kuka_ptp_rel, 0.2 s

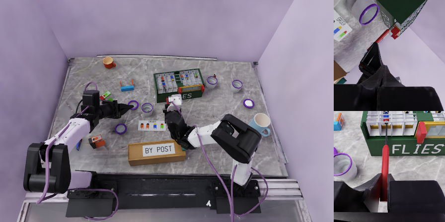R joints 51 107 43 45 41 13, 359 -24 96, 96 15 -24, 15 -99 0, 12. L joints -4 77 38 -3 33 -98, 332 159 161, 59 -59 -55, 71 6 70, 0. Camera -164 16 965, 51 -3 -86, -1 -100 2

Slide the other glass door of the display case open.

R: PTP_REL {A1 0.04, A2 0.09, A3 0.02, A4 0.18, A5 0.14, A6 0.01}
R: GRIP(0.0)
